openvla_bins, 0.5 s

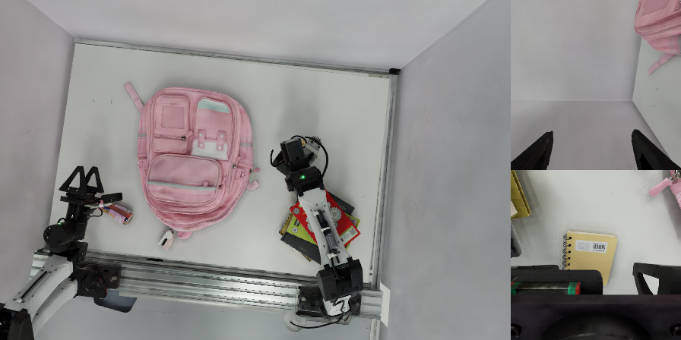R 121 -14 1082, 1 -17 99, -81 -58 -9, 89. L -477 3 972, 20 -98 1, 1 1 100, 78. Camera 1174, -1 -4 -100

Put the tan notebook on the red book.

142 119 149 127 121 143 255 128 128 128 128 128 128 212
